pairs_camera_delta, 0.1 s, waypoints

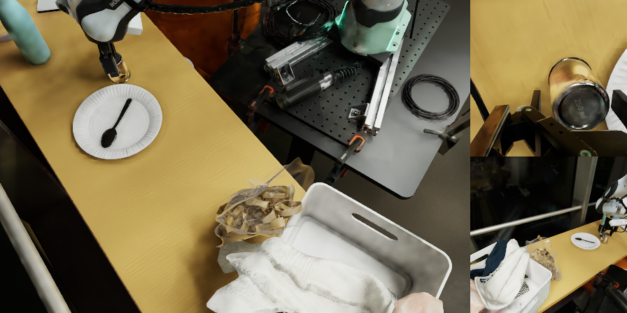R -323 -247 1109, 0 46 89, 23 86 -45, 76. Camera 919, 0 -46 -89

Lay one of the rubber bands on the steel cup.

position x=+12 y=-22 z=-67 rotation rx=-0.1 ry=+0.0 rz=-1.0 grip=+1
